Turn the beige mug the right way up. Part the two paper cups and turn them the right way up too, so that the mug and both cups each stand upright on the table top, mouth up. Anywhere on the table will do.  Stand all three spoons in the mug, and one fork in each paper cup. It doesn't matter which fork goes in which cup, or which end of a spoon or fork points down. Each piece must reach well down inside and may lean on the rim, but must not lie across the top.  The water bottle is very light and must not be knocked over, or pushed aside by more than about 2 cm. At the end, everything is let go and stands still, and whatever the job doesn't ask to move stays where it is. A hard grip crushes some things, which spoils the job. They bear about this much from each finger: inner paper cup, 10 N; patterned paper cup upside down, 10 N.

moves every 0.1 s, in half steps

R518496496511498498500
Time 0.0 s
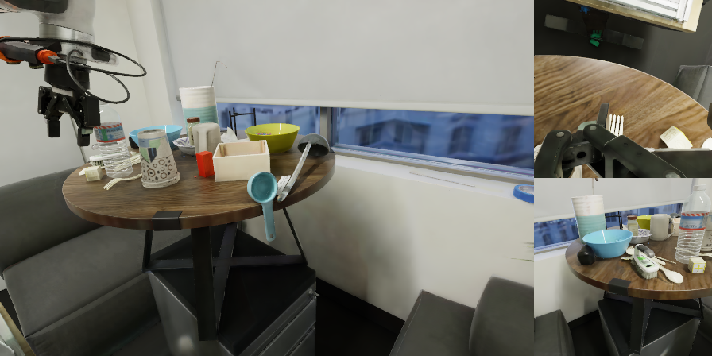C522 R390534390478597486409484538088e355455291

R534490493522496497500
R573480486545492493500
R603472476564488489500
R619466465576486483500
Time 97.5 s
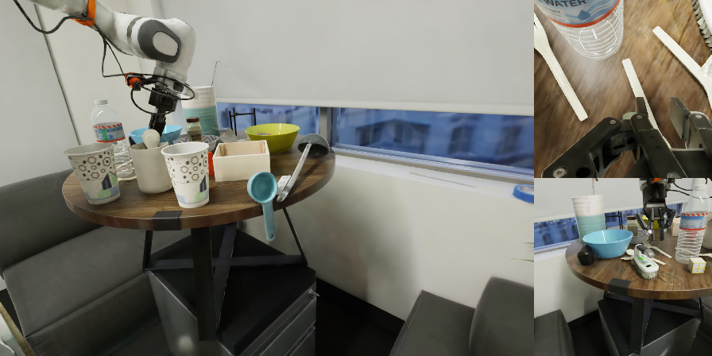C522 R409551443461590480455500589028e378457356

hold
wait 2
R498498499
R496498499
R501498503502486501500
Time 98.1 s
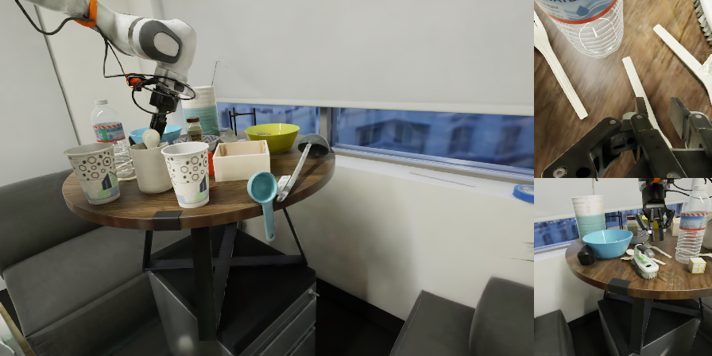C522 R409551443461590480455501589028e378458357

R507498505502472501500
R516498508503456499500
R524502511501444496500
R526506511501448496500
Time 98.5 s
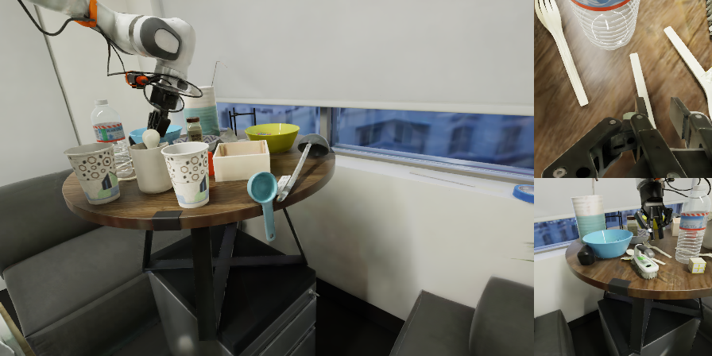C522 R410550444465590475440499580028e378459359

R524508511499456496500
R519524507499470497500
R516536504499482497500
R513542500499488497500
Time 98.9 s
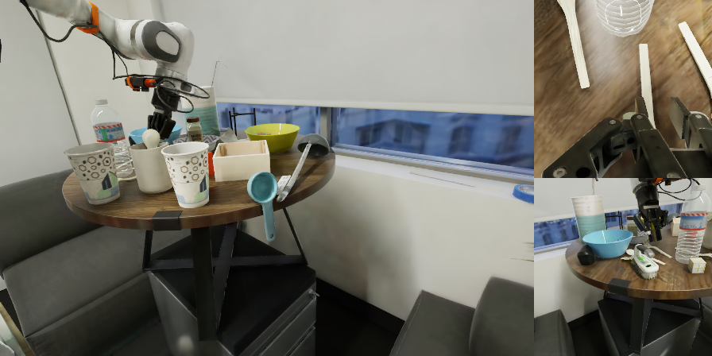C522 R411553445469590470430500571028e378461363

R512544502501492498500
R511540504503494499500
R511536504503496497500
R509532505505496498500
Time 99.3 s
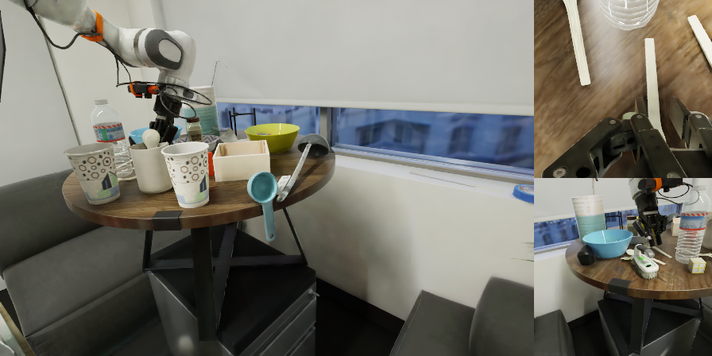C522 R412557444470590468429501570028e378463366

R507530505505496498500
R505526504505496498500
R505526504505496498500
R506524502506496500500
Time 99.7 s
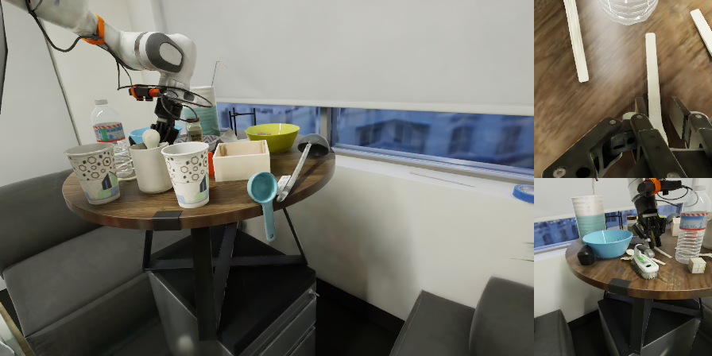C522 R412559445470590467429502570028e378463366

R506522502506496500500
R504520501506496500500
R504516501506498500500
R501516503507498498500
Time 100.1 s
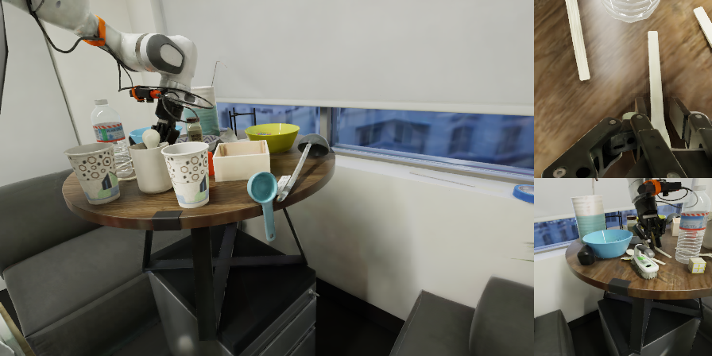C522 R412559445470590467428502570028e378464367

R501514503507498498500
R501514503506498500500
R501510498
R499506496
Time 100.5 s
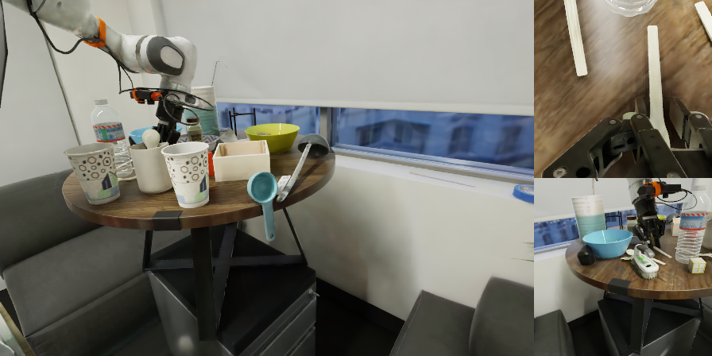C522 R413561445470590468428501569028e378463367

R499506496
R499506496
R499504496
R499504496
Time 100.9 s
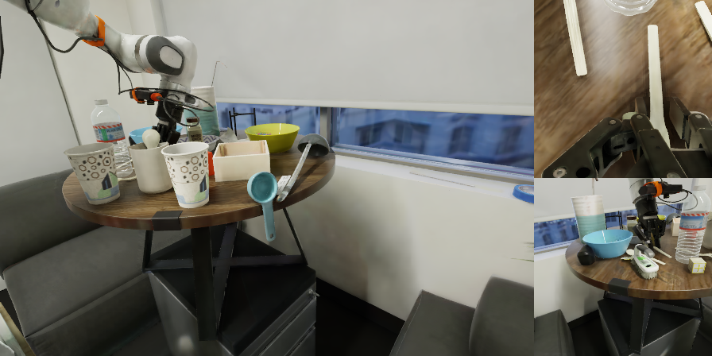C522 R413561445470591470428499569028e378463365

R499506496
R499506496
R499504496
R499504496498498499472
R499504496498498499472
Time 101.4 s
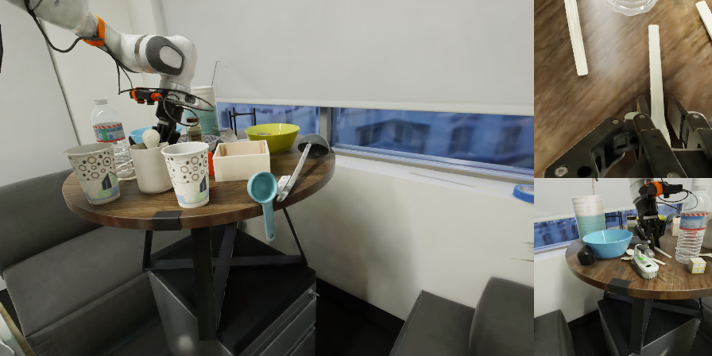C522 R413561445470591470428499569020e378463365

R499502497498500499476
R496500499498500499485
R495496496498514499488
R496492494498528499488
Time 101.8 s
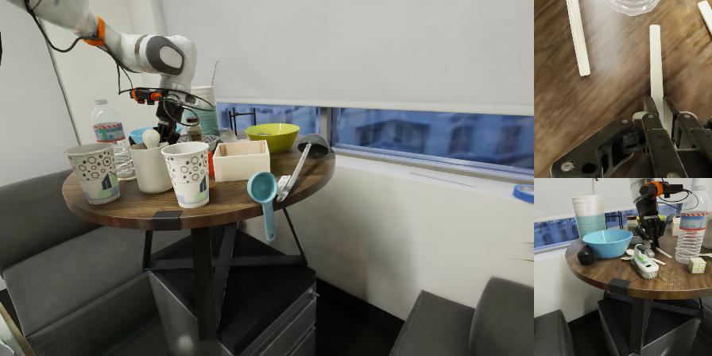C522 R413561445470591470429500570012e378462364

R495484485498560499488
R495474479499584502490
R503450475499592502490
R507424475501590503490
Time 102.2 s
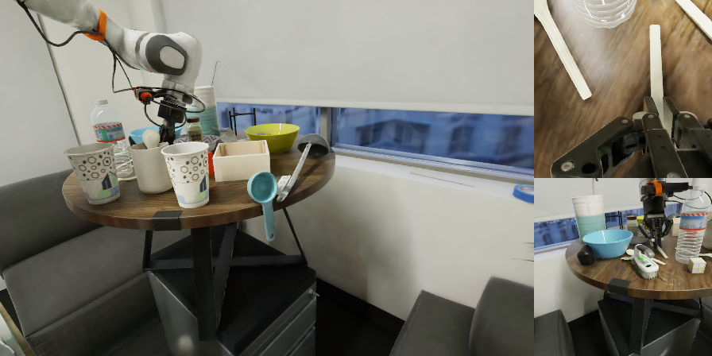C522 R414560443464591479452501588012e379460360

R514378490508558503490
R521342508514530503490
R523318532530498500490
R523306547540476495490
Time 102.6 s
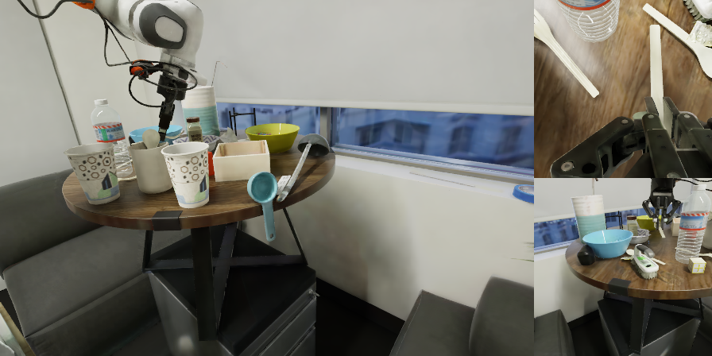C522 R419540444463593497470491595012e380454348

R528314544548460492490
R532326535549452488490
R542358501549448484490
R553384471548446479490
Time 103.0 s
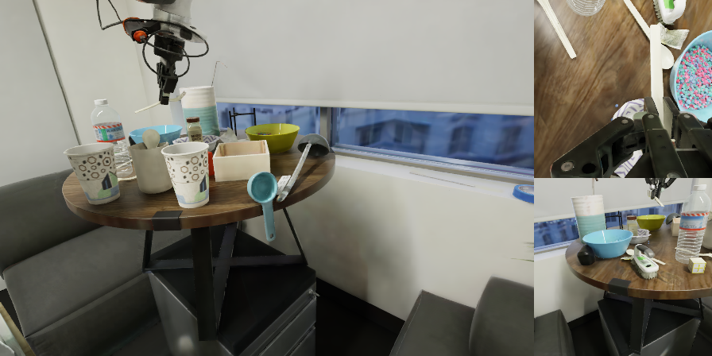C522 R424517449468594514448471580012e380451338

R571420428548446473490
R580448393550446469490
R581472359550446469490
R577484341551446470490
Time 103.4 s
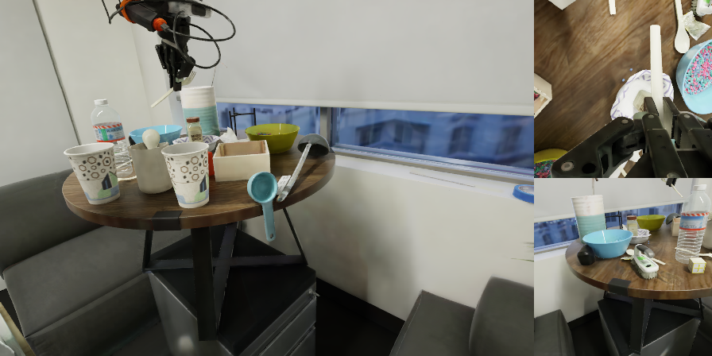C522 R439510436479593529424465555012e380450321

R572490332552446468490
R566492330553446466490
R555492331552448464490
R547492332552448462490e467566309
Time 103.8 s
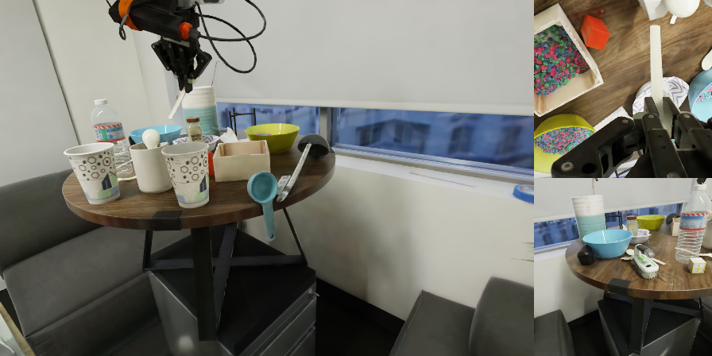C522 R452510411486588546407472525012e377453295

R532490337549450460490e460580317
R523490342547454460490
R511490364539460463490
R505490382535466468490
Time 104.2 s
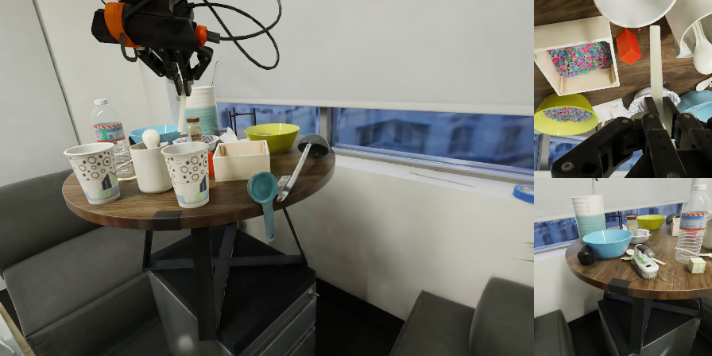C522 R457509388491579560401489500012e370464273

R500490413528476476490
R502490435521482482490
R504492461514490490490
R508496479508494495490
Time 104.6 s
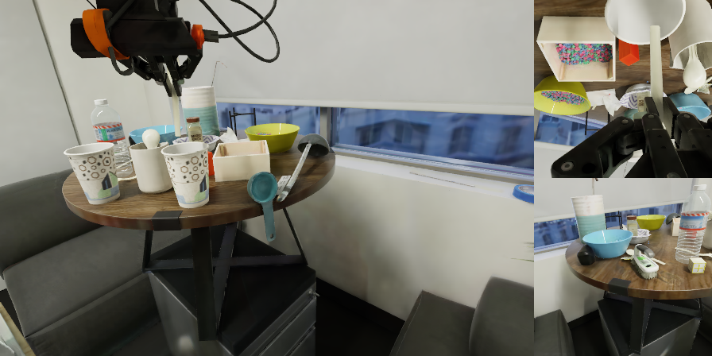C522 R455508379493574567401500490012e366473262

R510498489
R514500492
R516500491
R516498491
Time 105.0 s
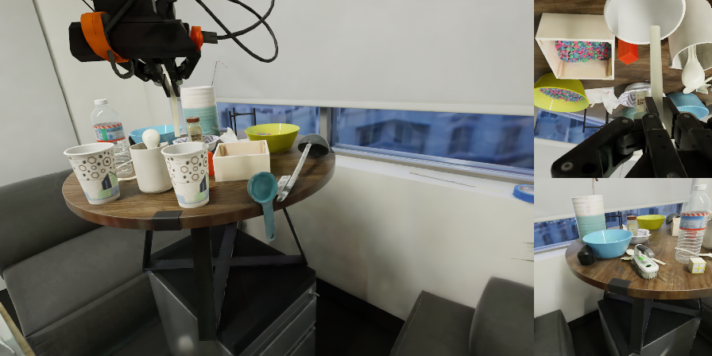C522 R455509379493573568401501489012e365474261

R516496491
R513494494
R510492497
R506492500
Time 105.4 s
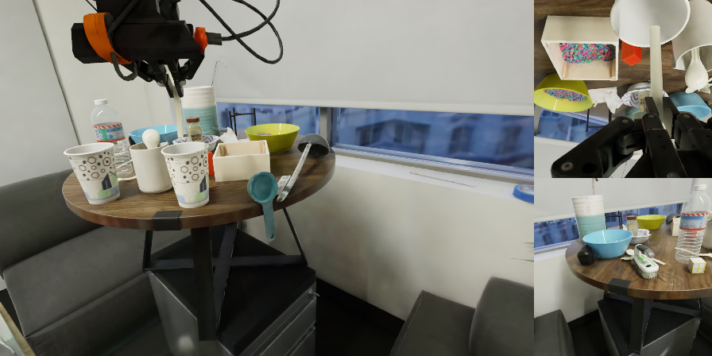C522 R457509378494572569401501490012e366474260

R502496501
hold
hold
R496502499
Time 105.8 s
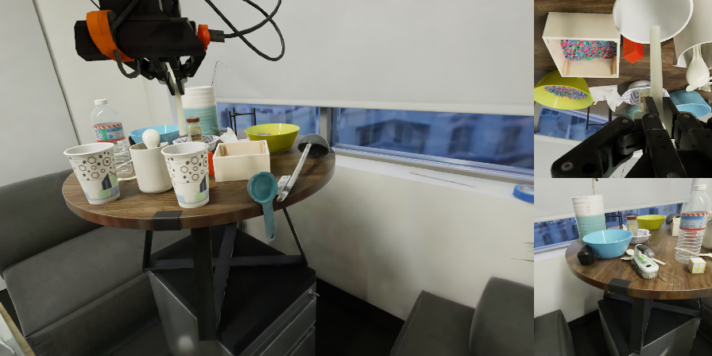C522 R457508378493572569401501489012e367474260

R497502497
hold
hold
hold
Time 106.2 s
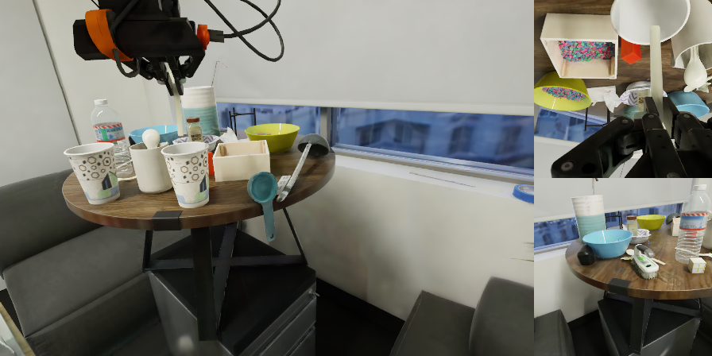C522 R457508378493572569401500489012e367474260

hold
hold
R500520500
R500540500
R500574500
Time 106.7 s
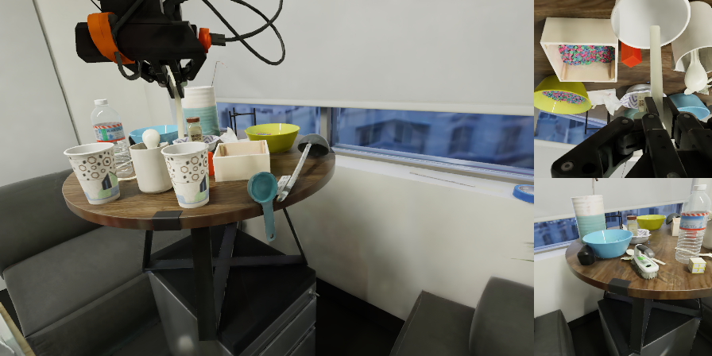C522 R457509378492573568401500489012e367474261

R499602502
R498612506
R497610508
R497592508504500495490
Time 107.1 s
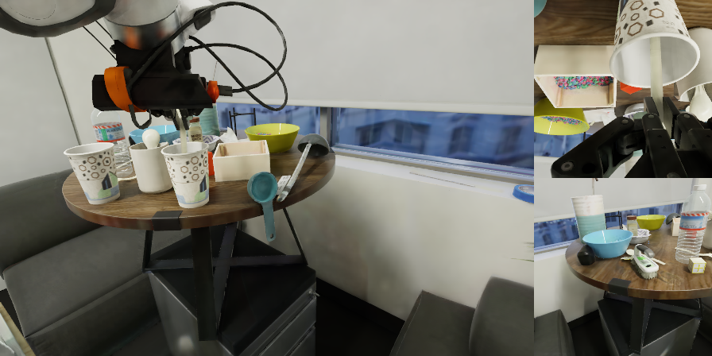C522 R457525377490574566401497489012e368474261

R497574508504502495490
R497558508505502493490
R499548508505502493490
R500534506505502493490
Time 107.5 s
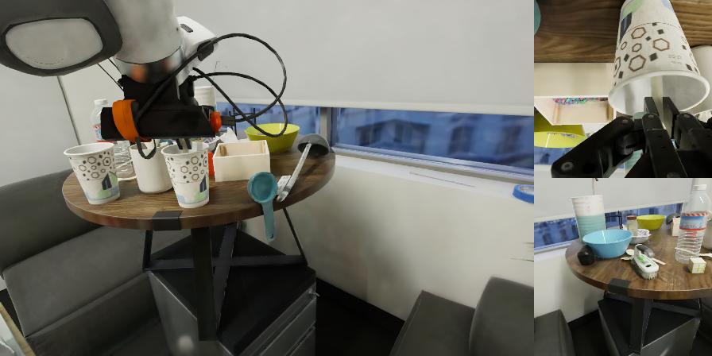C522 R457533377490574566401497489012e369474261

R500522506507500494490
R500514506507500494516
R500510506506502496516
R499508508506502496516
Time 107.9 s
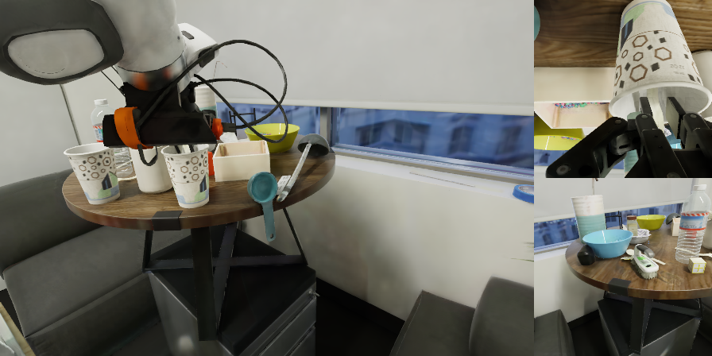C522 R457535377490574566401497488021e369474261

R499508508504502495507
R497508508504500495500
R497504503
hold
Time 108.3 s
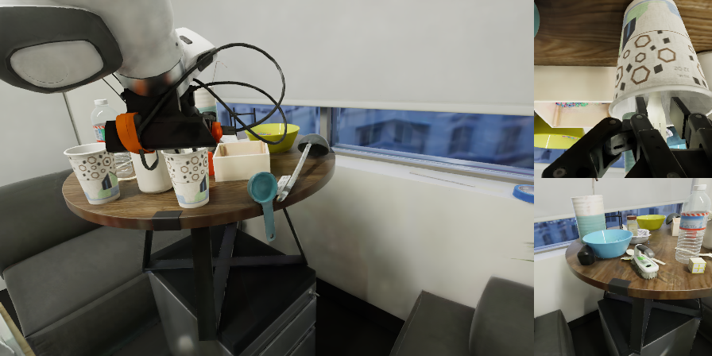C522 R457536378492574567401500489028e369474261

hold
R499496497
R499496497
R496496499
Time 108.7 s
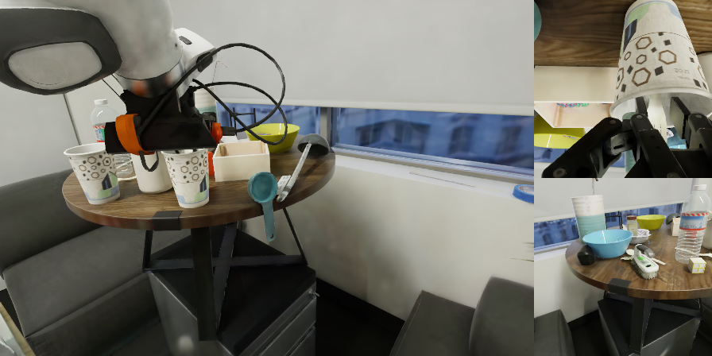C522 R457536378493573567401500489028e369474261

R496496501
R496498501
hold
hold
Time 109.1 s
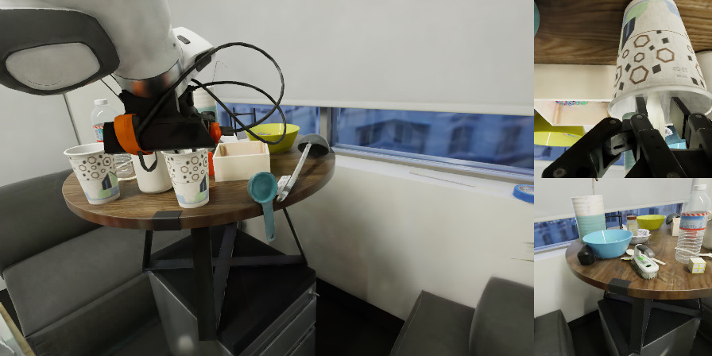C522 R457536378493573568401500489028e368475260

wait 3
R501480492
R502460484
R504416472
R505380463
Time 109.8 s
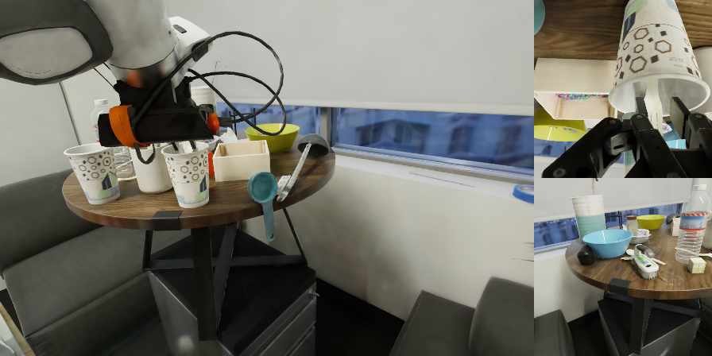C522 R457531376494573568401502488028e367475260

R521374501488506515500
R534382547479510529500
R509418597467514537500
R485452635455514541500
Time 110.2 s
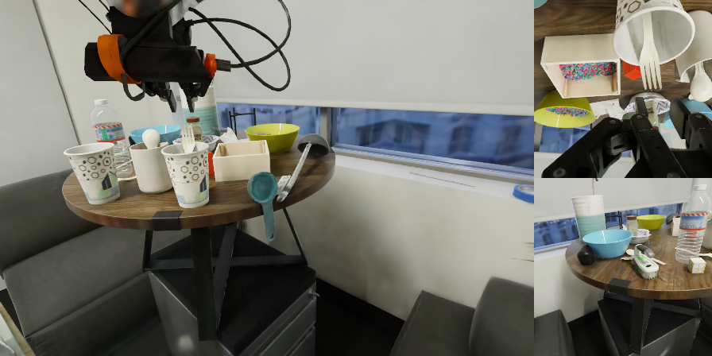C522 R459515377491574567400494493028e369473261

R448480654445518540500
R424496655439520538500
R409502650438522535500
R402502645440524536500
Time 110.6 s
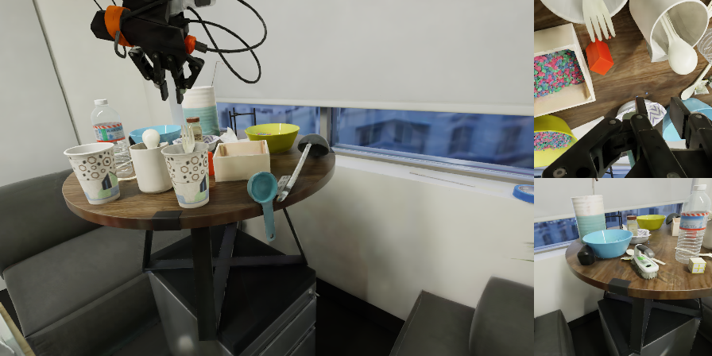C522 R446513401480586546404474506028e377458282

R400500645443524534500
R398498646443524534500
R397496648443524534500
R394496651443524533500
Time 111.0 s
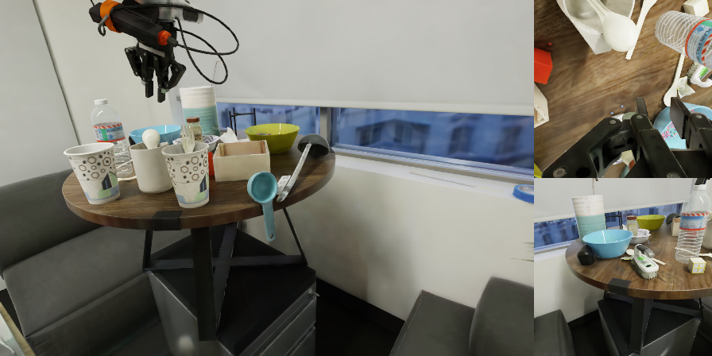C522 R431514417470591529410463522028e379451301

R395498653442524532500
R392500654442524532500
R395518641440522529500
R401536626440522525500
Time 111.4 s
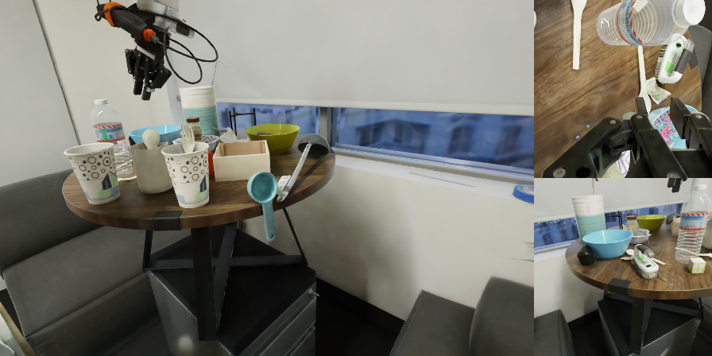C522 R413514437455589509422456544028e380450329

R408572594437520520500
R413598568436520517500
R420618537438518513500
R425628517440518512500
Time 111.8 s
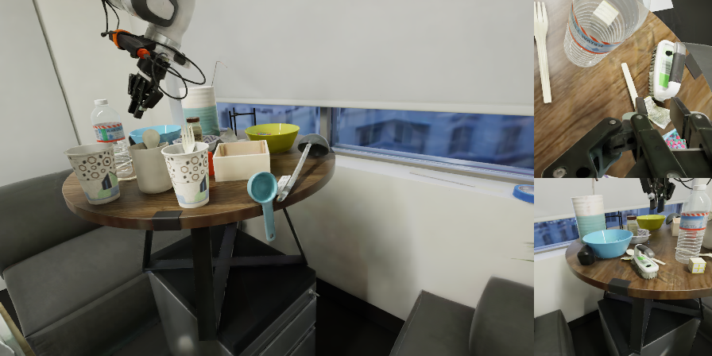C522 R401529444448585488430465562028e379455350

R435618508452514510500
R441604504461512509500
R448588502472508507500
R449578499479508505500
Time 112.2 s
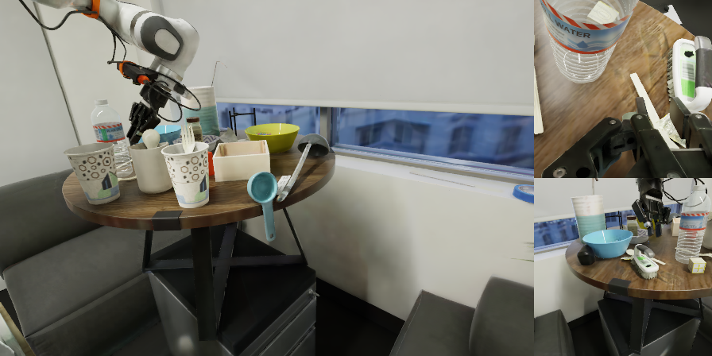C522 R396545444445580476434475571028e378459359

R456562499485506505500
R460552505490506503500
R467536509495506502500
R472524513
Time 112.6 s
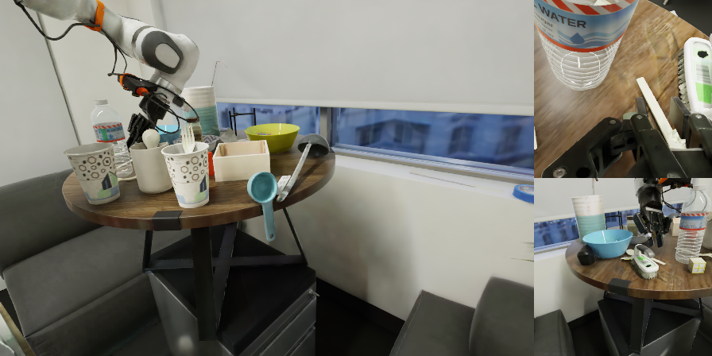C522 R394551442444578474434477572028e378460361

R474516514
R476512514
R476510514
R476510514
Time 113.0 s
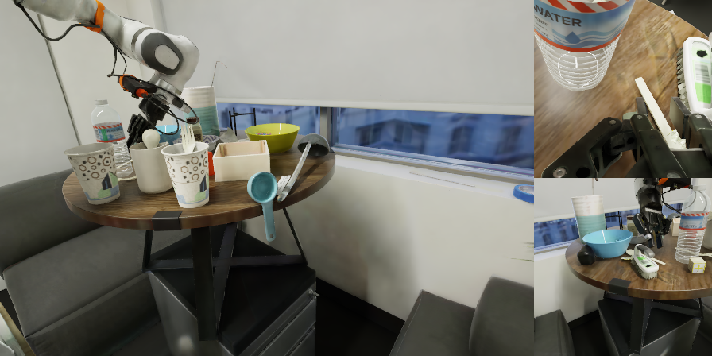C522 R393551442443578474435477573028e377460361

R479510511
R486510508
R494506504
hold
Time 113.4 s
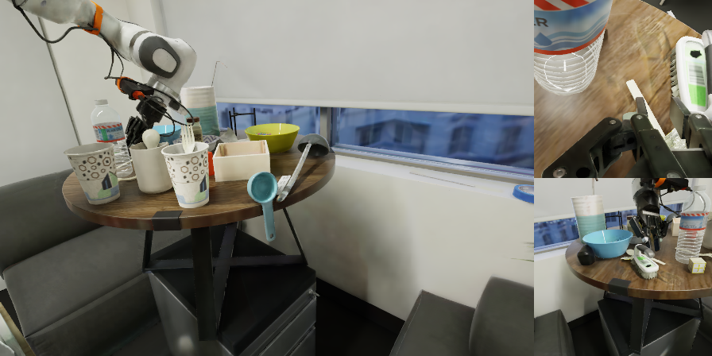C522 R390553444443578474436478574028e377460362

hold
R504496501
R502496501
R502496501
R504496501
R504496501
R502496501
R502496501
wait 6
R498506495
R496514494
R496520494
R495528492
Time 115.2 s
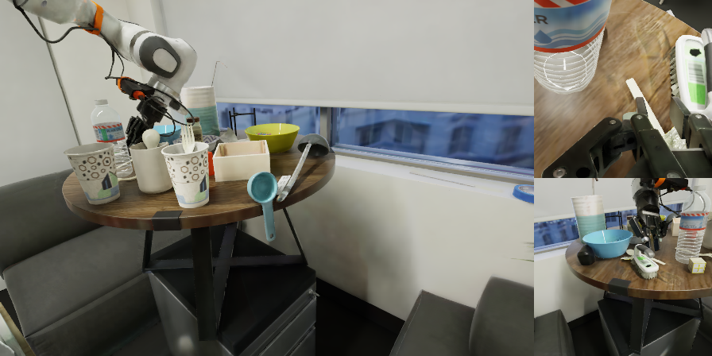C522 R391553444443578474436478574028e377461362

R494532493
R496534494
R495534496
R494532498
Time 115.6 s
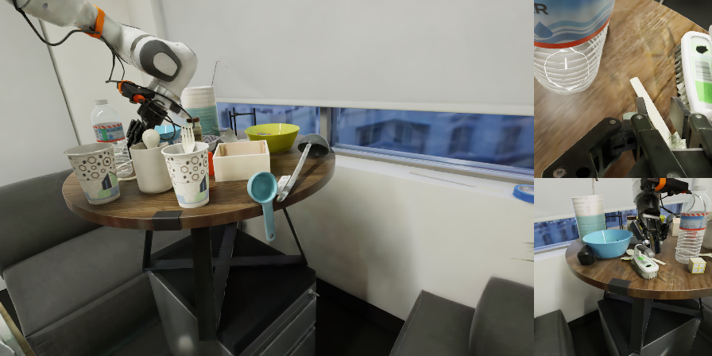C522 R391555443443578474437478575028e377461363

R494528498
R494526498
R494524498
R494522498
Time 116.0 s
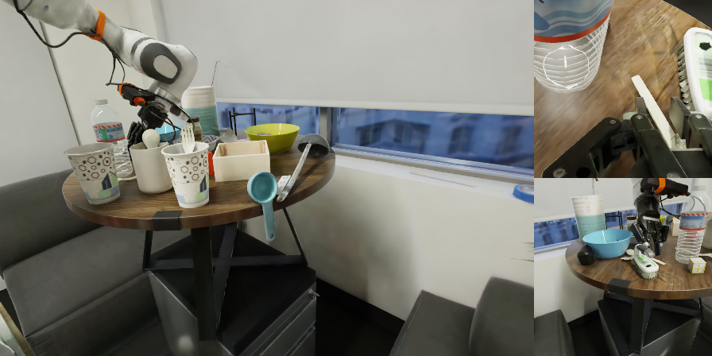C522 R391557443443578474437479575028e377461363

R494520498
R494518498
R494518498
R494516498
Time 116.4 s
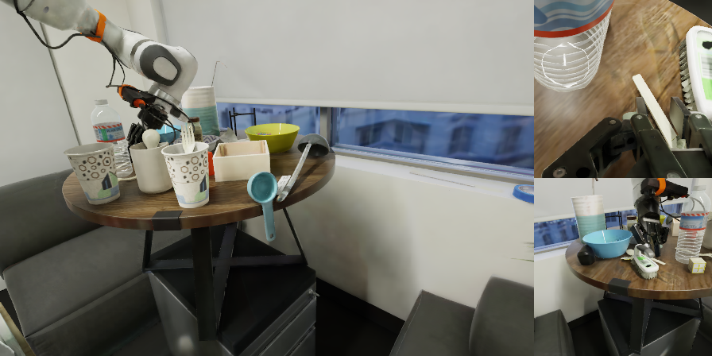C522 R391558443443578474437478574028e377461363

R496510499
R498506499
hold
hold
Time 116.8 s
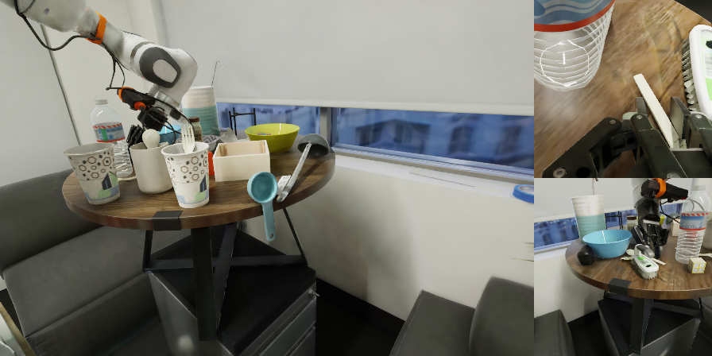C522 R390559443442578474436477574028e377461363

R500502500500498500489
R500502500500498500489
R500502500500500500475
R500502500500500500483
